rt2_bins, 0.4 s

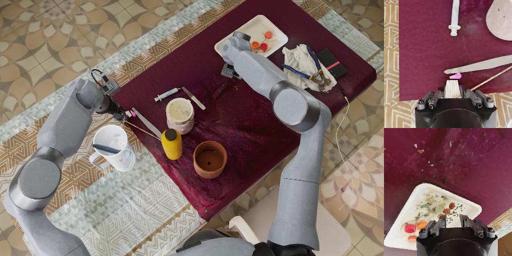R 775 -413 54, 52 -24 -82, 57 81 12, 29. L 659 78 14, 9 -30 -95, -96 -28 0, 31. Camera 99 -5 1158, 35 -12 -93, -32 -95 0

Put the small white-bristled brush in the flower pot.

0 128 128 128 128 128 128 173 128 131 139 78 113 131 185
